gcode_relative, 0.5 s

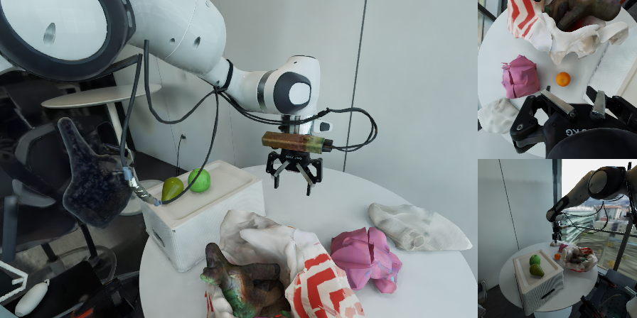R 670 -73 219, -17 -4 -98, -31 95 2, 88. Camera 196 -383 596, 61 67 -43, 71 -70 -8

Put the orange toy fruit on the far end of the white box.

G91 G1 X0.3 Y0.3 Z-32.5 A0.2 B0.4 C0.2 S87.8
